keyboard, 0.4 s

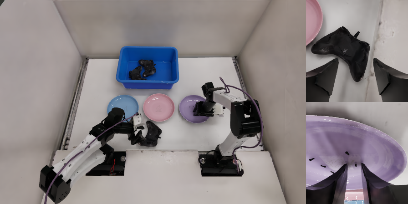R 260 948 450, -7 100 0, -10 -1 -100, 23. L -59 850 289, 88 45 11, 20 -16 -97, 66. Camera 967, -1 87 49, 100 1 0

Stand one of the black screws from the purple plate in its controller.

R> x1 L> a2 f21 s7 e1 j1 x1
